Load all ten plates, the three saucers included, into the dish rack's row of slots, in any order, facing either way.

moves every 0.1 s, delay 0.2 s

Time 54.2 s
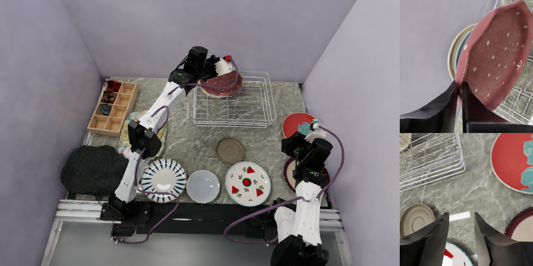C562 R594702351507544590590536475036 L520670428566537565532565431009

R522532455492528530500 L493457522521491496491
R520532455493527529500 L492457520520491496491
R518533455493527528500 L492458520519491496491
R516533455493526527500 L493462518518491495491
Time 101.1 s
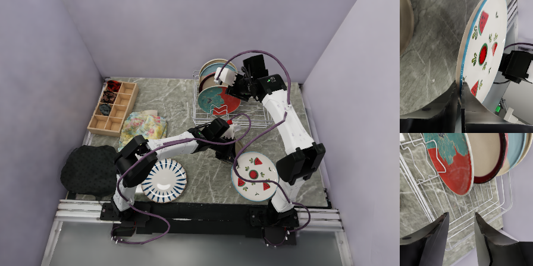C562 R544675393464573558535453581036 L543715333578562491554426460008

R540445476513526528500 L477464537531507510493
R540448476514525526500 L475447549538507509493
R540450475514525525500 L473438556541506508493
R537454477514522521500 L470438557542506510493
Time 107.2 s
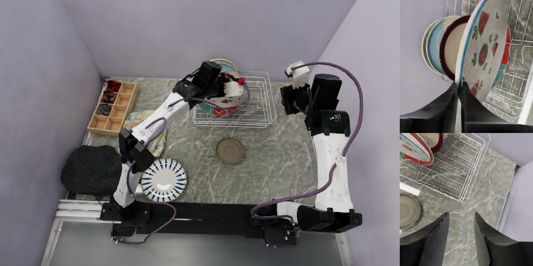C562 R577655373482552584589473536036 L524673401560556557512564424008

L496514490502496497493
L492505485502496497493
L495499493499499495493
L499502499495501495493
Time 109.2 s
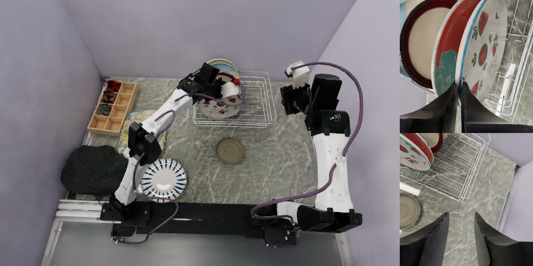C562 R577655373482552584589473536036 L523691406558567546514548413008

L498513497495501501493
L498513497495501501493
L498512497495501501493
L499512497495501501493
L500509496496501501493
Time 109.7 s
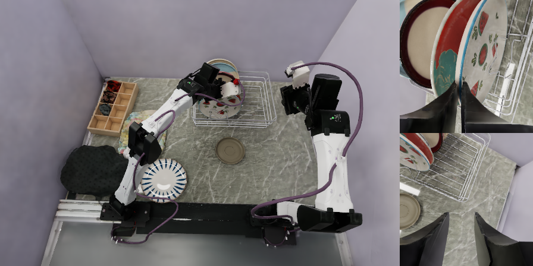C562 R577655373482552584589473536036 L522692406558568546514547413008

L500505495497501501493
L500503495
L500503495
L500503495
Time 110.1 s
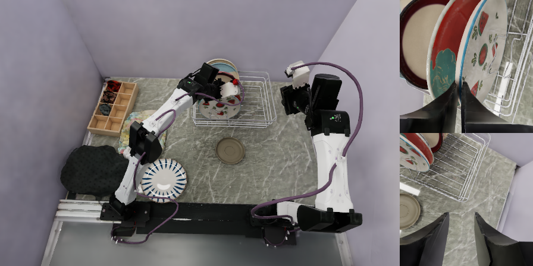C562 R577655373482552584589473536036 L522693407558568545514546412008

L500503495
L500503495
L494513502498498504515
L489523509499496507515
L489523510500496506513
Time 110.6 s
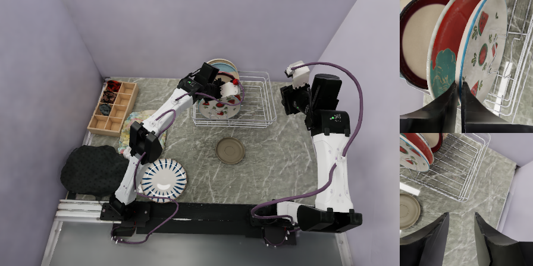C562 R577655373482552584589473536036 L522693406558569544514546412008

L489525511500495507500
L482521506499496507500
L476516502499496507500
R490510496495499502500 L468507494498496507500
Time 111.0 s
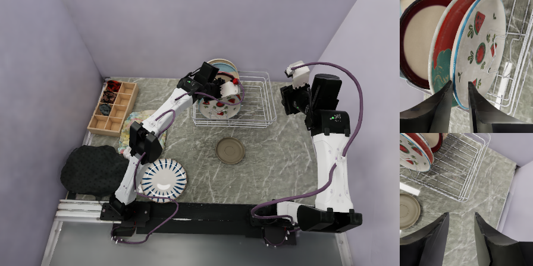C562 R577655373482552584589473536036 L522692406558568544513545412021

R480520492490498505500 L464495484497497506500
R459538486482494508500 L457471479498492500514
R442554481474490510500 L452453476498486494514
R430567479468488511500 L442438483501477484511
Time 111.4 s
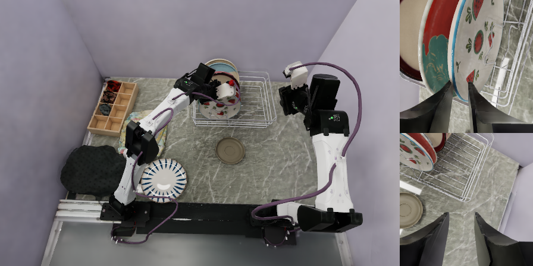C562 R572656372479554582589476539036 L515692403556572542514542410025

R427578478464488510500 L436431492502469477500
R426581475462488510500 L431437497502464474500
R425578471462488510500 L432441503503462472500
R424573469463487510500 L432450503503461472500
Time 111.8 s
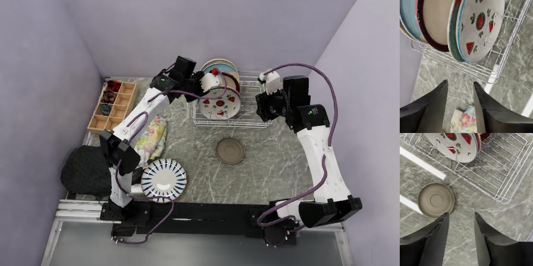C562 R550672368462569562583495556036 L497670397557561555541537416036

R424571467463487510500 L430454504503460473500
R424569464462487510500 L429456503504460473500
R424567462463487510500 L428455503504461473500
R424564462463487511500 L432461501505465475500
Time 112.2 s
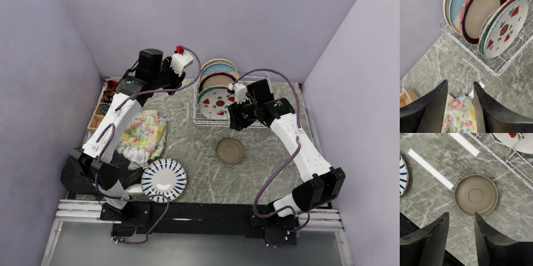C562 R530688362451579536575517564036 L480654396552547571571523433036

R424561461464487511500 L437465502505468478500
R425559461464488511500 L455480505504477485500
R425555462465488512500 L471492509502484492500
R431547466468490512500 L483502512501489497500
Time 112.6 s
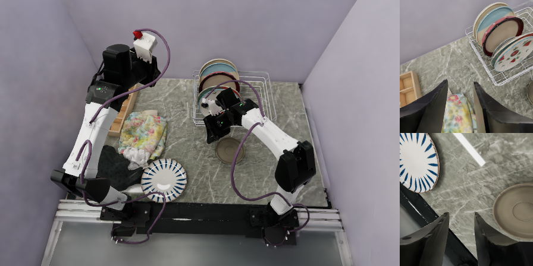C562 R505711351442581497562547562036 L459637393538532587591502459036

R438542469471491511500 L488507512500492500500
R457531476477494508500 L487506513501492501500
R471522481483495505500 L487507513501492502500
R485509485488497503500 L487507513501492502500
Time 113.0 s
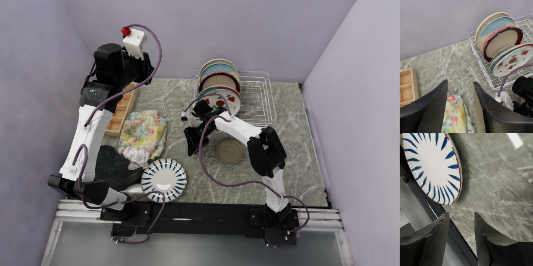C562 R486726344437572472552566554036 L458636393537531588592498462036

R492502489491498503500 L487507513501492502500
R496500489492499502500 L488507512501493502500
R498501488492499501500 L491508510500495502500
R499502488492499500500 L495508508499497501500
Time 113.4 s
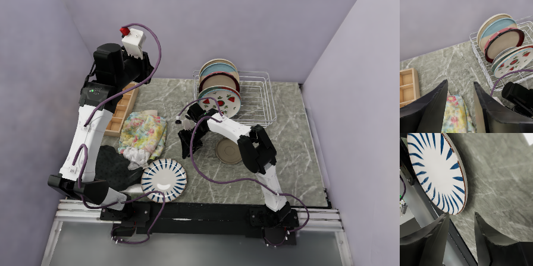C562 R483728343435570469550570552036 L456636394534529589594499465036

R499502489493499500500 L498506505
R499503489493499500500 L500503502
R500503491495499499500
R501502493496500499500 L501499498
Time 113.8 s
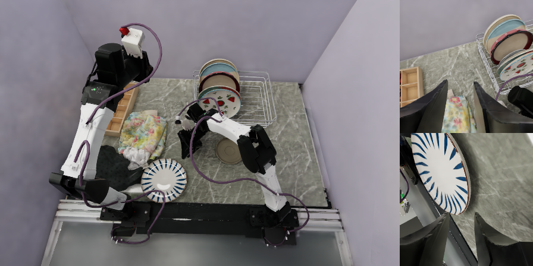C562 R482728343435568467549571550036 L455638396531530590595500468036

R502501496 L501499498
R502500498 L501499498
R502501499
R502501499
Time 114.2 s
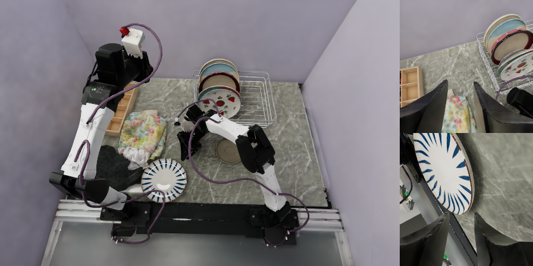C562 R481728341435567464548573548036 L455638396531531590595500468036

R502501500
R502501500
R502501500
R502501500
R502501500
R502501500
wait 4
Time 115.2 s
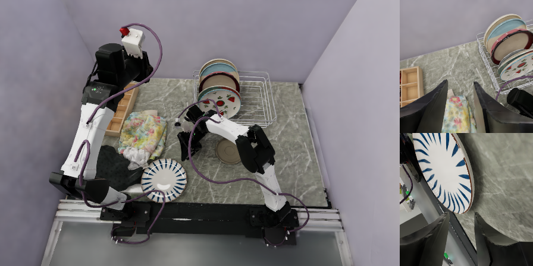C562 R482729340435567463549573547036 L455638396531531590595500468036

hold
R497512497
R493524492502500500500
R491527492
R487524493503499502500
R485518497504500502500
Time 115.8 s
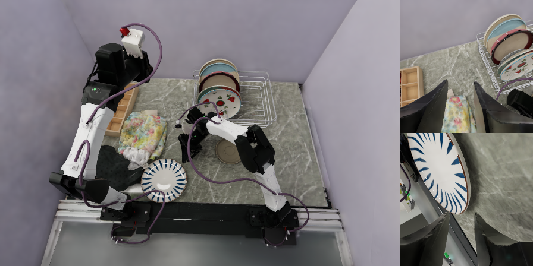C562 R483732338436567462550574545036 L455638396531530590595500468036

R486518499504500502500
R488518498503501500495
R489518498502500500495
R489517497502500499491
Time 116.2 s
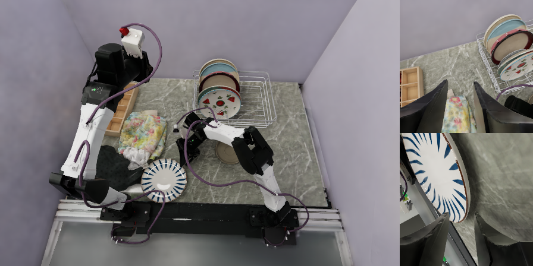C562 R479736335435566463548574547035 L455638396531530590595500468036

R490517497502501499494
R491517497502501499491
R492517497502501499494
R492517499503501499493
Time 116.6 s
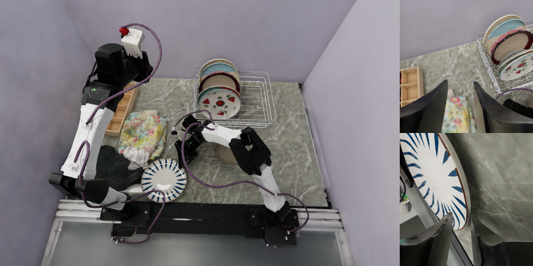C562 R477738334435566463548574547025 L455638396531530590595500468036

R493518499503501499500
R495518500503500499495
R496517501
R498517501502500498500
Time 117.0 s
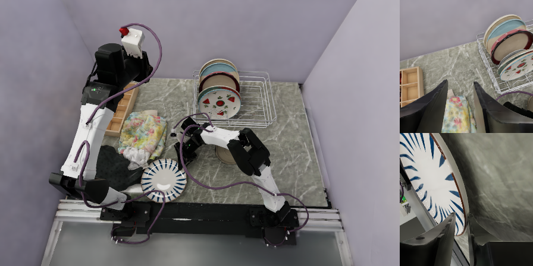C562 R476740332435567463549574547018 L455638396531530590595500468036

R500519501502500497500
R501521500501500496500
R502524499501500495500
R504526498501500495500
R505529497500500494500
R506530497500500494484
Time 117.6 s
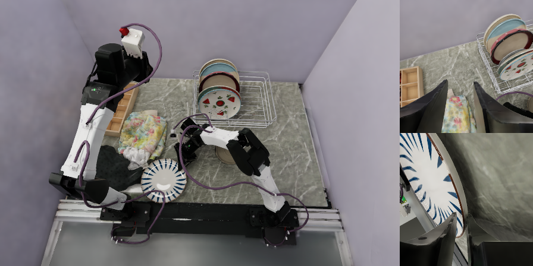C562 R476741332435567463549574547016 L455638396531530590595500468036

R507531496500500493484
R507530496501500494490
R507529498502500493490
R499497498501498500490
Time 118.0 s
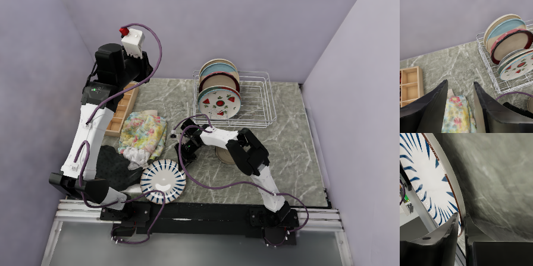C562 R476741332435565462549575544011 L455638396531530590595500468036

R491465497499497506490
R491446497500497506490
R491428499501498506491
R493412505508497508492
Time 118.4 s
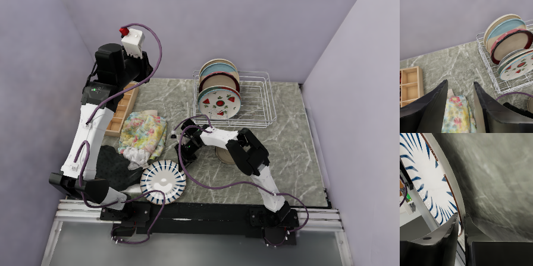C562 R476739330435564459550576541008 L455638396531530590595500468036

R496401509513497509493
R497413509514496509493
R499430506513495509493
R499452503508496507493
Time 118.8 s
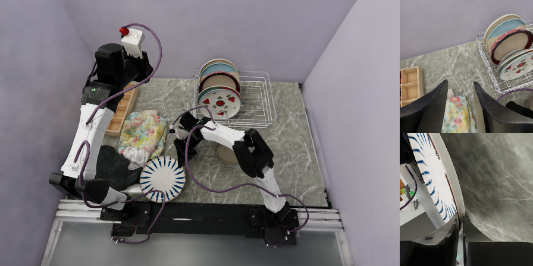C562 R477726332437568462551573546008 L455638396531530590595500468036

R499469500504497506493
R496473501503497506493
R492471502503498509493
R490470502503498510493
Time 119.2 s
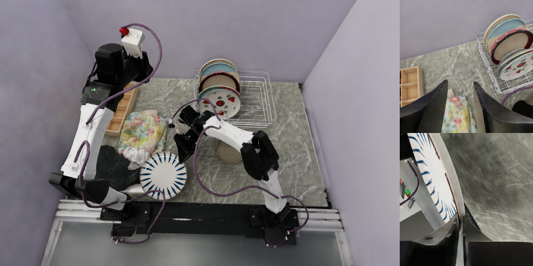C562 R479719333439571465550569552008 L455638396531530590595500468036

R489470503503498510493
R489471503503498510493
R491473501502498509493
R494480498500498507493
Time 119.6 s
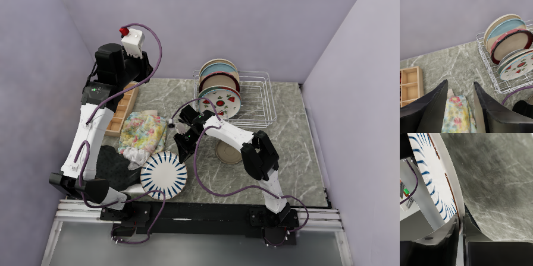C562 R478716334438571467549569554008 L455638396531530590595500468036

R497487496499499505493
R498495496498499503493
R499500498
R499503499
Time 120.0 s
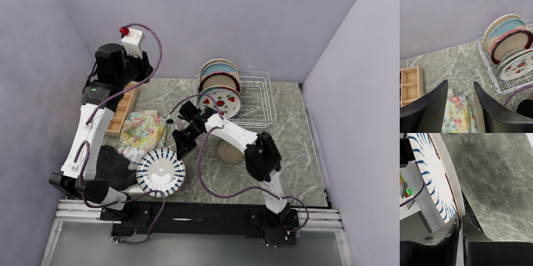C562 R476711334434567467544570556008 L455638396531530590595500468036

R500504500
R500504500
R500505500
R500505500
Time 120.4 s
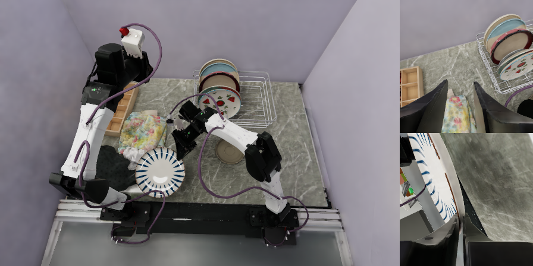C562 R476710334433567466543571555008 L455638396531530590595500468036

R500504500
R500504500
R501504500
R501505500
R501504499
R501504499
R501504499
R501504500
R501503500
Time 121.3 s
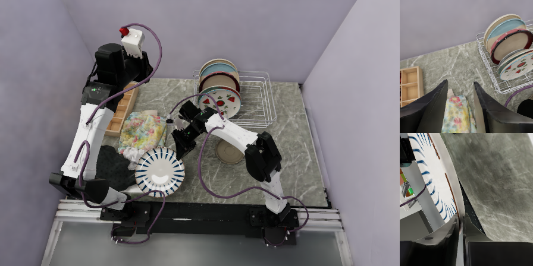C562 R476710334433567466543571555008 L455638396531530590595500468036

R500503500
R507501504505499496493
R514499509511498493493
R525486520522497490493
R534473531532496487493
R538455541540496487493
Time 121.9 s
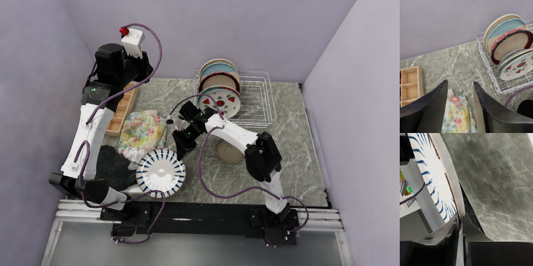C562 R477711333435568466544569557008 L455638396531530590595500468036

R541441546545495489493
R545434549547496488493
R549434551547497487493
R550438552546498485493
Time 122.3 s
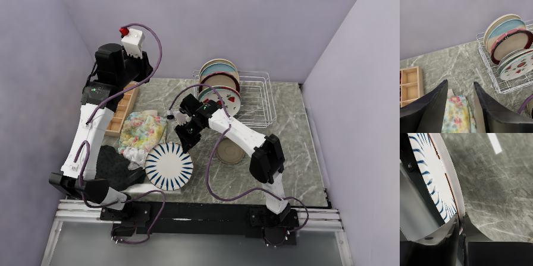C562 R484704341443581484544546577008 L455638396531530590595500468036

R550440552545498484493
R550439552545499483493
R550435552546500483493
R550429553547500483493
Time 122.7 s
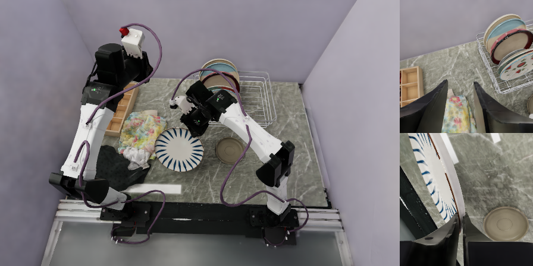C562 R494687353451586513539508592008 L455638396531530590595500468036

R551424553547501483493
R550420554548502484493
R550418555548503484493
R550418556549504482493
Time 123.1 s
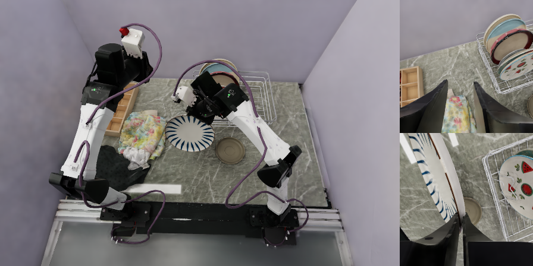C562 R502675362458584534532478592008 L455638396531530590595500468036

R548415559550505482493
R549435560545505476493
R549451561541506472493
R548468557534508471493
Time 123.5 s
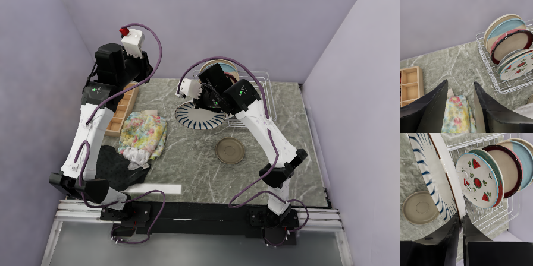C562 R511662375466575556517446582008 L455638396531530590595500468036

R547481552529509470493
R537480540524510478493
R528473531522510485493
R523462524522510492493
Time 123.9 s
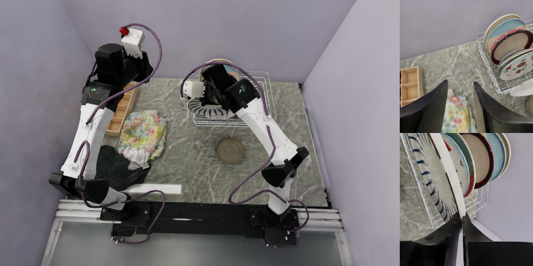C562 R519667385480575564498435576008 L455638396531530590595500468036

R521460522521511495493
R522462520520512495493
R523464518519512495493
R524464517518513495493
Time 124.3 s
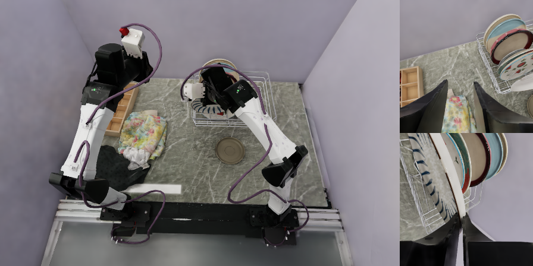C562 R519666387480573565494433574008 L455638396531530590595500468036

R524465517518513495493
R523466516517513495493
R522468514516512496493
R521471511513511497493
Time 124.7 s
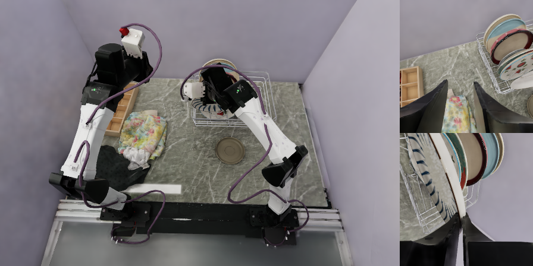C562 R519665389482571568494430571008 L455638396531530590595500468036

R520476508511510497493
R518481505508509497493
R515488504506508497493
R511494503503506497493
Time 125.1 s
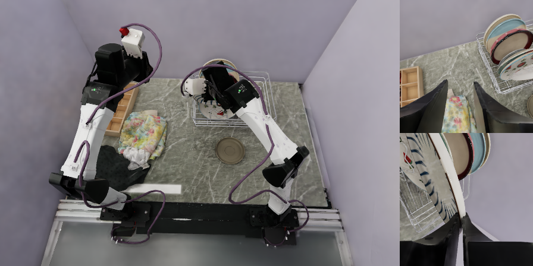C562 R522659391485564575497424565008 L455638396531530590595500468036

R508500502501504497493
R505502501500503498493
R502505500
R500506500
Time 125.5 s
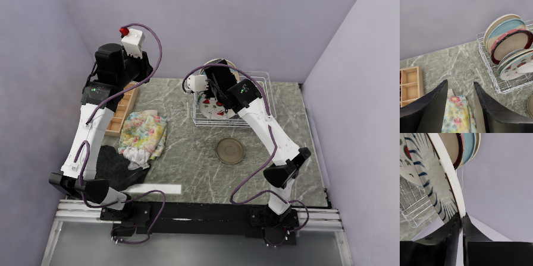C562 R525656392490561578498421561007 L455638396531530590595500468036

R499506499
R498506499
R498506499
R498506499
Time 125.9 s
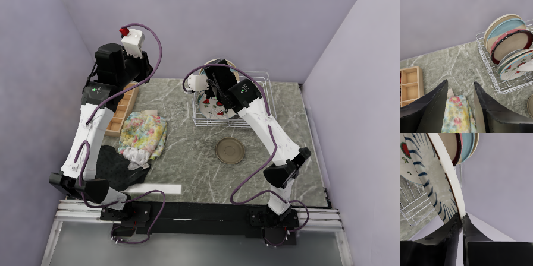C562 R525656392491561579498421561007 L455638396531530590595500468036

R498506499
R498505500
R498505500
R498504500
R498504501
R497503501
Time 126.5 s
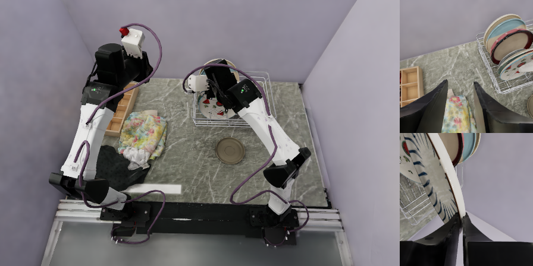C562 R525656391492562578498421562007 L455638396531530590595500468036

R496518503496499496493
R495533505492499493493
R493544506489499490493
R493552507487499488493
R494551505487499488493
R496545504489500490493
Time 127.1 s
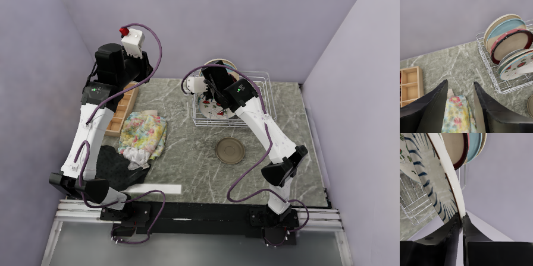C562 R524664393495567574495426567007 L455638396531530590595500468036

R497536503491500492493
R497531502493500493493
R497530503493500493493
R497530503494500494493
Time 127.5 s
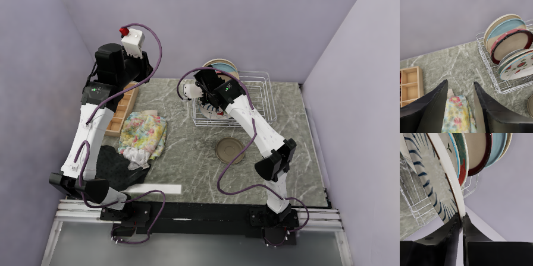C562 R523675395500573568490432573007 L455638396531530590595500468036

R499522500497501498493
R501512497500502502493
R504516492500503503493
R507516487499503503493
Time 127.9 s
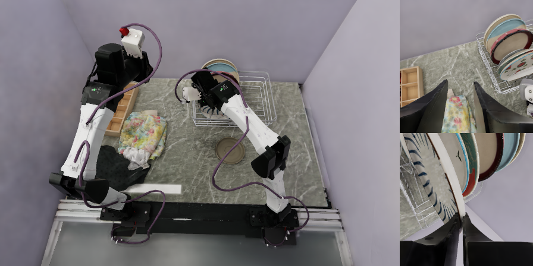C562 R522682396502575566489435575007 L455638396531530590595500468036

R508517490495502502493
R506514495493501502493
R504512499492500502493
R505517501490500500493
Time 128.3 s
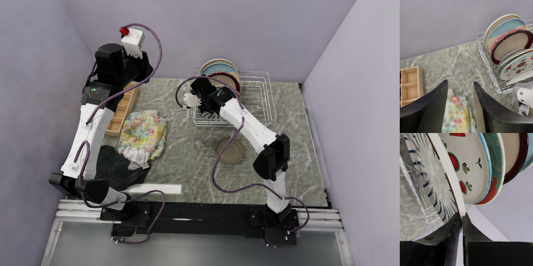C562 R523690394504578562491438578007 L455638396531530590595500468036

R506523501488499499493
R505526499487499497493
R506527497486498496493
R506523497487498496493
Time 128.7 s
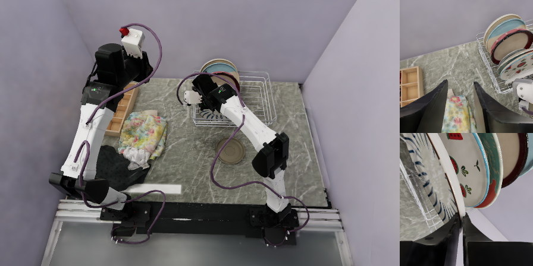C562 R523692396502581559493441581007 L455638396531530590595500468036

R505519498488498497493
R506517497489499497493
R506514498491499497493
R505512498493499497493
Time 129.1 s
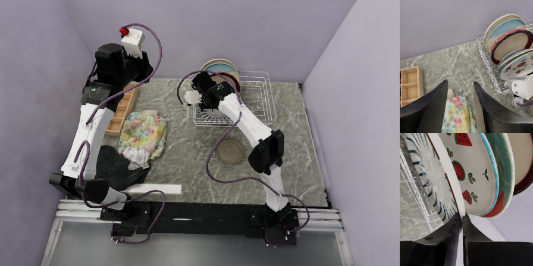C562 R523695398502584554493446584007 L455638396531530590595500468036

R504511498493498497493
R504510497494498497493
R504510496494498497493
R505511494493498497493
